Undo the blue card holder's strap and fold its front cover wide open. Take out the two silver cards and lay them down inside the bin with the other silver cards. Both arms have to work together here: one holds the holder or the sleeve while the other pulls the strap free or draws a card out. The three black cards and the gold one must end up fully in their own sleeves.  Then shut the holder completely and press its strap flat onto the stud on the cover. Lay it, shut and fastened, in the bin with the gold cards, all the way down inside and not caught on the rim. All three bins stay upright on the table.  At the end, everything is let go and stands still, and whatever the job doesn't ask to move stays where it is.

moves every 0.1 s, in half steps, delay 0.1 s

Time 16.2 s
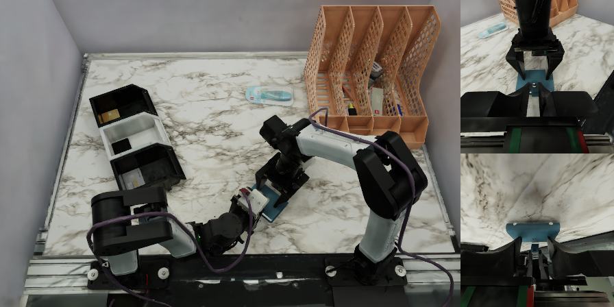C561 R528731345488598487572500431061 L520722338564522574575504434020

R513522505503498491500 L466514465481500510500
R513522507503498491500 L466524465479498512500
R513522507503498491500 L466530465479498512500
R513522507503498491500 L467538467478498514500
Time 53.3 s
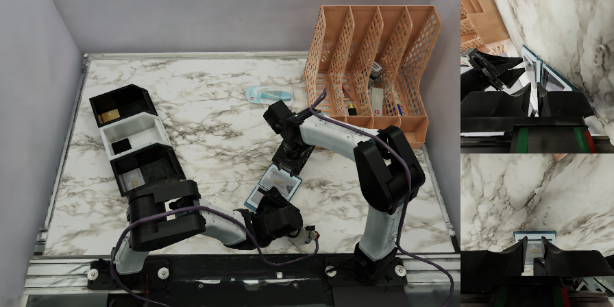C561 R543732367516597520583497445034 L532729348545555570468583455015

R493490491
R495494490495500502500
R496498486493500502500
R497500484493500502500
R500504481492500499500
R501508479490500499500
R502508477490500499500
R502508477490500499500
R502508477490500499500
R502508477490500499500
R502508477490500499500
R501508479490500499500
R500508481492500499500
R500508481492500499500
R501508479490500499500
R501508479492500499500
R501508479492500499500
R501508479492500499500
R500508481492500499500
R501508479490500499500
R501508479490500499500
R502504488493500502500
R502500494
R503494503497500503500
R503490510
R504480508
R502470507
R497470501
R495468496
R494468500502502505500
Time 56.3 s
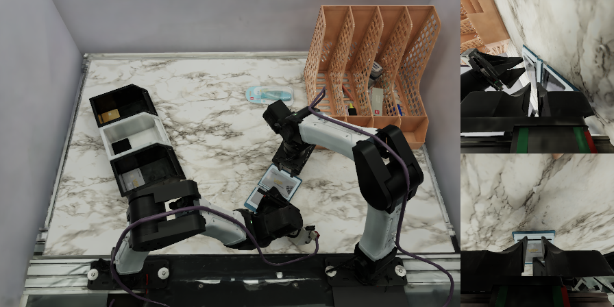C561 R544732366517597517583495445034 L532729348545555570468583455015

R491468507506502506500
R490468509506502506500
R490468509506502506500
R490468509506502506500
R490468509506502506500
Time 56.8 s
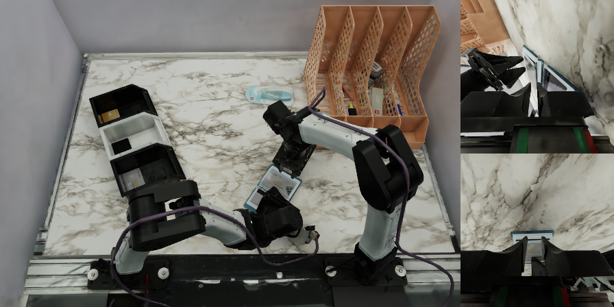C561 R544732365518597516583494445034 L532729348545555570468583455015

R490470511508502507500
R489472513508502507500
R491476514508502507500
R493482513507500505500
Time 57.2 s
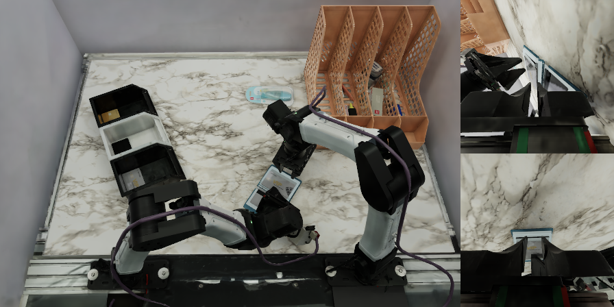C561 R544731364517597515583494445034 L532729348545555570468583455015

R497492509
R500500506
R501504504
R501504504
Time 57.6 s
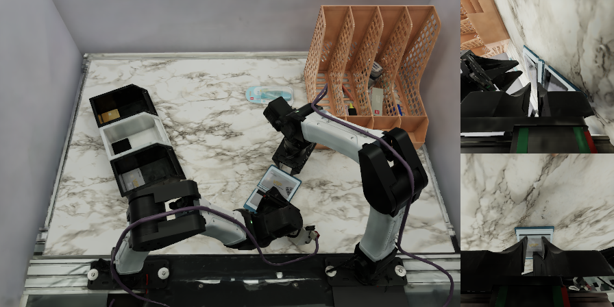C561 R543728365515597518583497445034 L532729348545555570468583455015

R501504504
R501504504
R501504504
R501504503
R503504503
R504504501
R504504499
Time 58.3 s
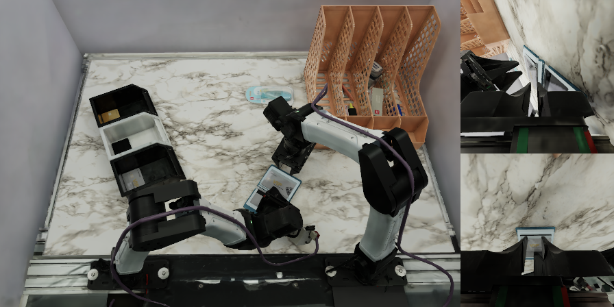C561 R542728366515597519583498445034 L532729348545555570468583455015

R504504499
R503504497
R502506494
R499510491
R498512489
R497516484
R498516482
R500514483
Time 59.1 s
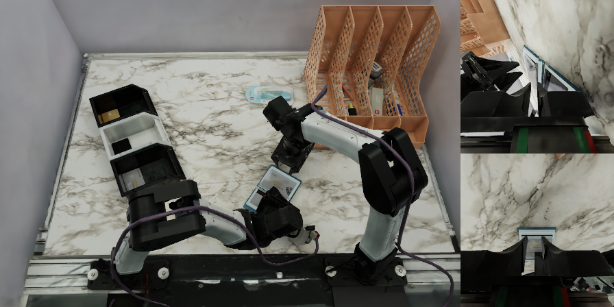C561 R542728366514597520584499445034 L532729348545555570468583455015

R501512485
R503512486
R503514486
R503518486
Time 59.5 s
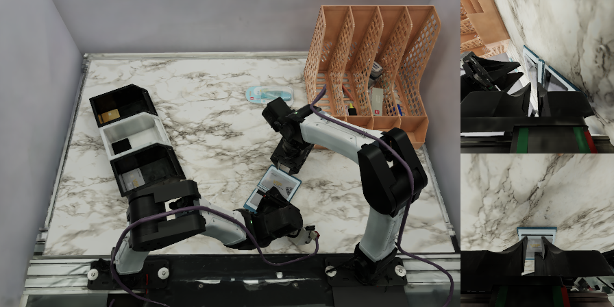C561 R541729366514597520584499446034 L532729348545555570468583455015

R502520488
R503520492
R504522489
R505524485495502496500
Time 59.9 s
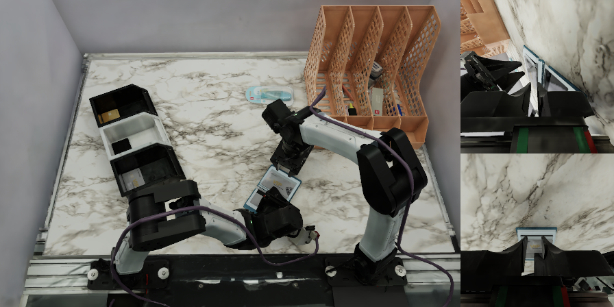C561 R541730365514597520584499446034 L532729348545555570468583455015

R508526484493502495500
R508524484491502495500
R508522484493502495500
R507522486493502495500
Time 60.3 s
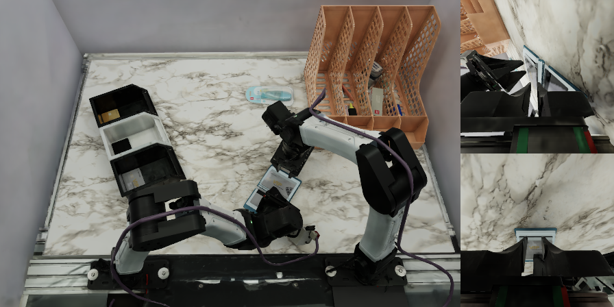C561 R542731365515597519584498446034 L532729348545555570468583455015

R507518486493502495500
R507518486493502495500
R505518485493502495500
R507518486493502495500
R507518486493502495500
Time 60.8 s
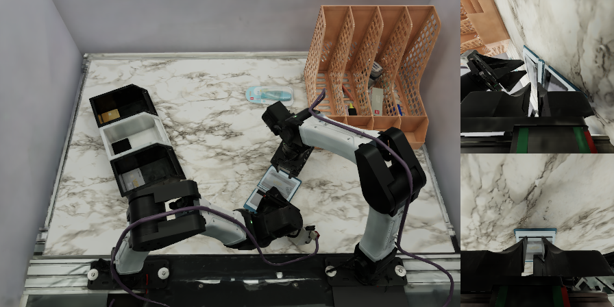C561 R542731365515597519584498445034 L532729348545555570468583455015

R507516486495502496500
R507516486495500496500
R507516487495500496500
R507514487495498496500
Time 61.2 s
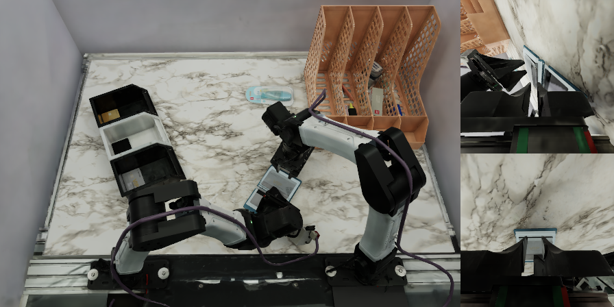C561 R542731365515597519583498444034 L532729348545555570468583455015

R507514487495498496500
R507514487495498496500
R507514487495498496500
R507514487495498496500
R507514487495498496500
R507514487495498496500
R507514487495498496500 L498500495
R507514487495498496500 L497500490500498500500
R507514487495498496500 L497500490
R507514487493498495500 L497502490
R507514487493498495500 L497504497
R507514487495498496500 L498506499
R507514487495498496500 L499508502
R507514487495498496500 L501510503
R507514487493498495500 L505508504
R507514487493498495500 L506506506
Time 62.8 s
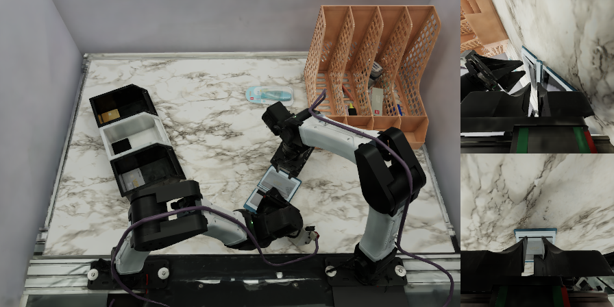C561 R542731365515597519583498444034 L532730348545556570468583455015

R507514487493498495500 L504502506
R507514487495498496500 L502502505
R507514487495498496500
R507514487493498495500
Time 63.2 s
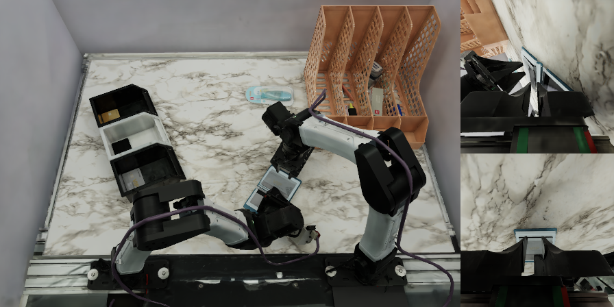C561 R542731365515597519583498444034 L533731349545555570468583455015

R507514487493498495500
R507514487495498496500
R507514487495498496500
R507514487493498495500
R507514487493498495500
R507514487493498495500
R507514487493498495500
R507514487493498495500
R507514487493498495500
R507514487493498495500
R507514487493498495500
R507514487493498495500 L500500500500498500493
R507514487493498495500 L500500500500498500493
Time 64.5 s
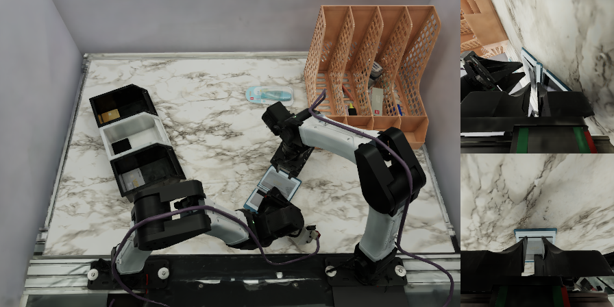C561 R542731365515597519583498444034 L533731349545555570468583455014

R507514487493498495500 L500500500500500500490
R507514487493498495500 L500498500501500498492
R507514487493498495500 L500496500501500498495
R507514487493498495500
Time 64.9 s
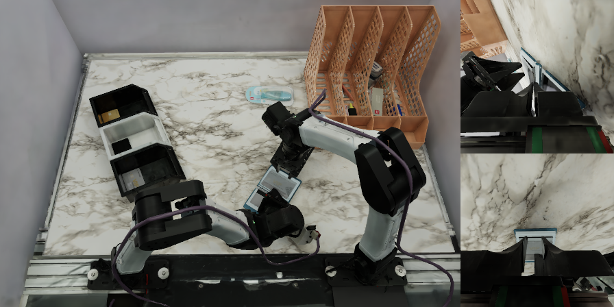C561 R542731365515597519583498444034 L533731349544556570468583454005

R507514486493498495500
R507514487493498495500
R507514487493498495500
R507514487493498495500
R507514486493498495500 L497496497
R507514486493498495500 L496496494
R507514487493498495500 L494498492
R507514487493498495500 L491498488
R507514486493498495500 L488498485
R507514486493498495500 L487498483
R507514486493498495500 L481498476
R507514487493498495500 L475498470
R507514487493498495500 L468498459
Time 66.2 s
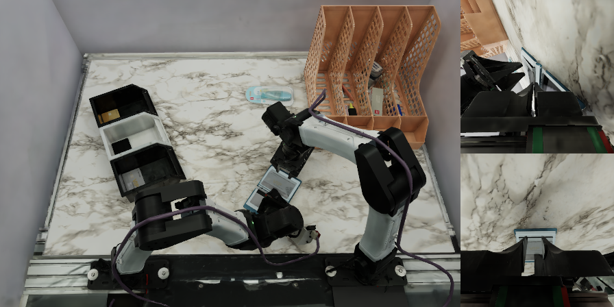C561 R542731365515597519583498444034 L533731349545554571470584455004

R507514486493498495500 L462498451
R508514488493498495500 L463500442
R508514488493498495500 L464504445
R508514488493498495500 L460506456497498508498
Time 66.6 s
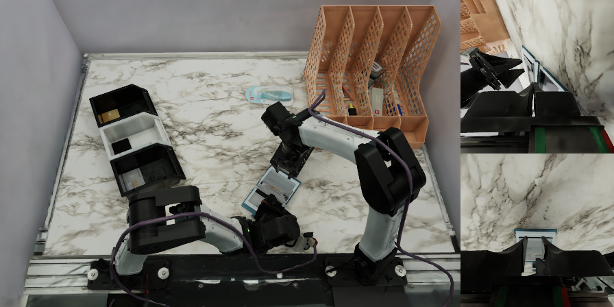C561 R541731365515597519583498444034 L531730343547553571471585456003

R508514488493498495500 L455506459497498508498
R508514488493498495500 L456490461497498509498
R508514488493498495500 L458474464497498509498
R508514488493498495500 L463454468499498508498
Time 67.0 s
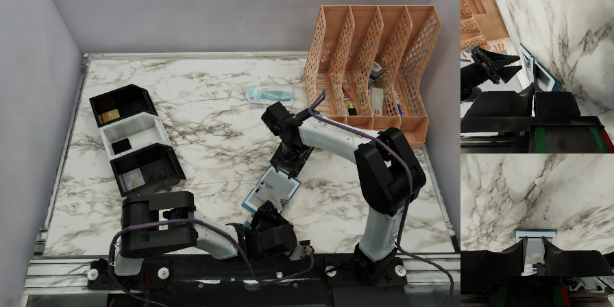C561 R541731365515597519583498444034 L528729338547553571472585455002

R508514488493498495500 L461442472499498508498
R508514488493498495500 L466460477500498511498
R508514488493498495500 L469484485500498513498
R508514488493498495500 L475502491500498513498
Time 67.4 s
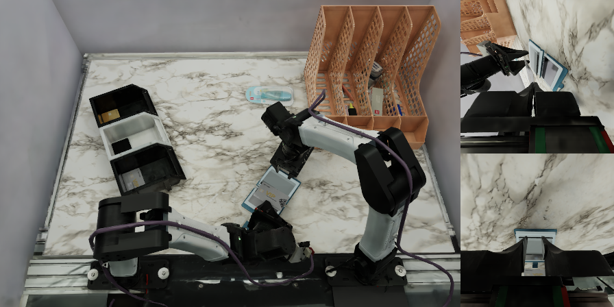C561 R541731365515597519583498444034 L526720335548552571474585455002

R508514488493500495500 L482510491500498513498
R508514488493498495500 L486506493499500510498
R508514488493498495500 L488504492499500508498
R508514488493498495500 L492502493500500506498
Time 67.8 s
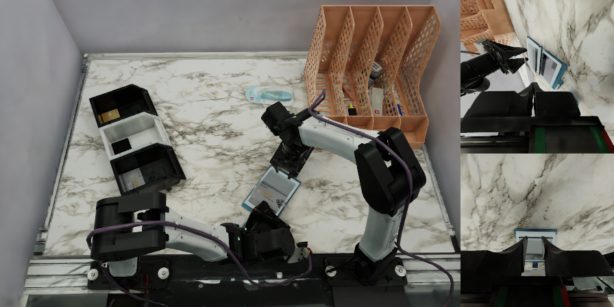C561 R541731365515597519583498444034 L524720335545554571471584455002

R509514486493498495500 L496500494
R508514488493498495500 L499496497
R508514488493498495500 L500494500
R508514488493498495500 L502494501
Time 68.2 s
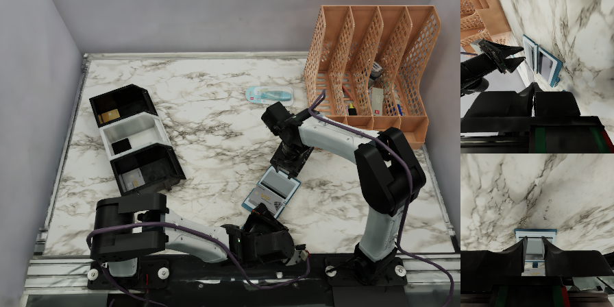C561 R541731365515597519583498444034 L523721334544555571468583455002

R508514488493498495500 L504492501
R508514488493498495500 L504494501
R508514488493498495500 L504496501
R509514486493498495500 L504498501
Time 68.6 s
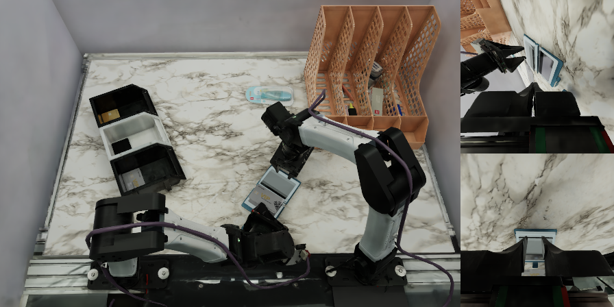C561 R541732365515597519583498444034 L523721334544555571469583455002

R508514488493498495500
R508514488493498495500
R508514488493498495500
R508514488493498495500
R507500487495500496500 L492476487494494500498
R505486487495500496500 L482450473489486500498
R505472487497502497500 L470430458483480500498
R500454487 L446424460478474503498
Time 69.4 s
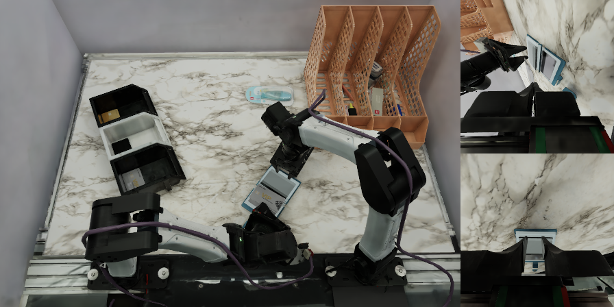C561 R541731365515597519583498444034 L524716332544556571472583452002

R498434489499502497500 L415440470475466512498
R492428487502502501482 L387472496472462520498
R483424494507504505482 L374496515472462524498
R482428496509504505487 L375512524473466522498
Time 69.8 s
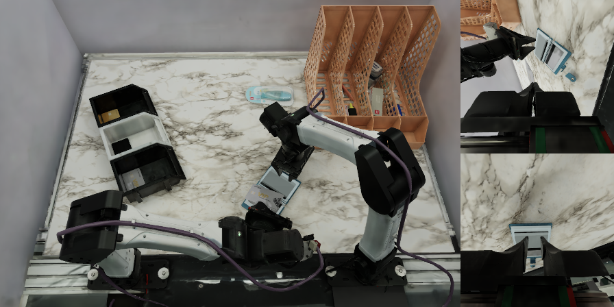C561 R542729361518597514582493443023 L519702328538561570484579440002

R477434492511502506500 L380518534474466520498
R472440488510502508500 L388520535473470518498
R470448483510502508500 L393522534471472515498
R469452479510502508500 L393524534469472515498
